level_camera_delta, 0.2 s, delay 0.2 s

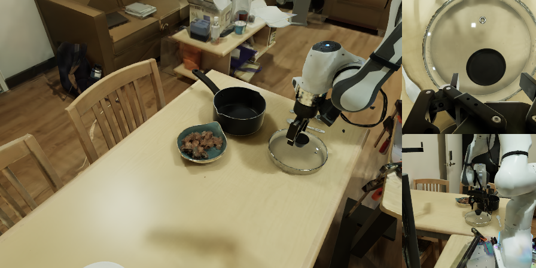R 342 722 742, 0 100 0, -63 0 -78, 88. Camera 800, 1 69 72, 100 -2 0

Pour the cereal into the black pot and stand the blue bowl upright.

R457434489499532511487
